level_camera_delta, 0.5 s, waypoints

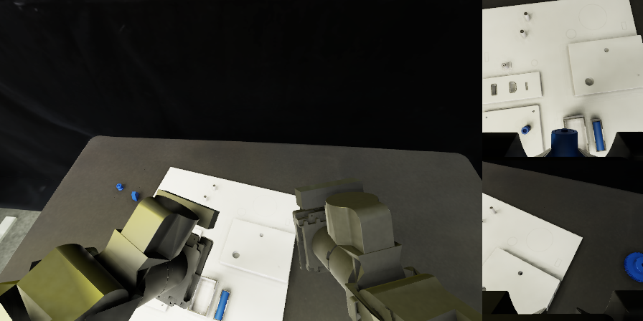R 121 471 169, -13 70 70, 98 -1 19, 35. L -113 464 103, 18 89 43, 92 0 -40, 29. Camera 569, -2 78 63, 100 3 0

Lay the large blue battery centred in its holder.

R555491513510511502499 L519519494500487500471
